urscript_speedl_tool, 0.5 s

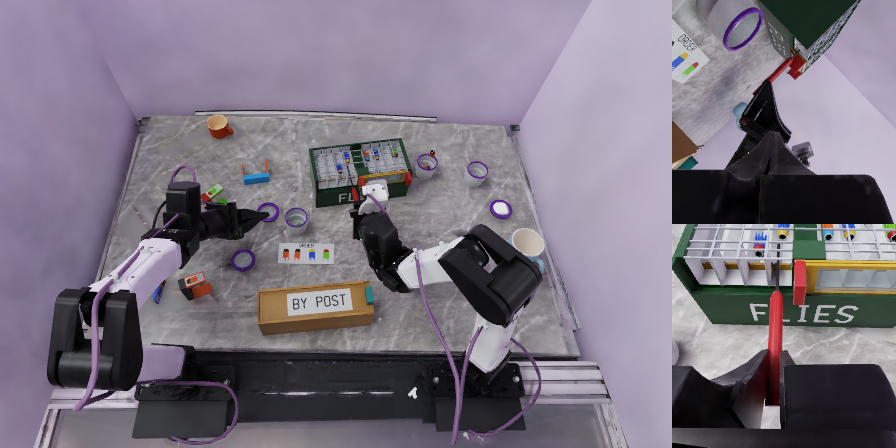R 80 871 551, -19 24 95, 98 0 19, 12. L -149 805 494, 59 55 60, -7 -70 71, 0. Camera 965, 2 86 51, 100 -2 0

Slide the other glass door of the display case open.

speedl(in_tool([0.000, -0.001, 0.009, -0.02, 0.00, 0.01]), a=5) # right
rq_move(255) # right
speedl(in_tool([0.000, 0.000, 0.000, 0.00, 0.00, 0.00]), a=5) # left
rq_move(255) # left
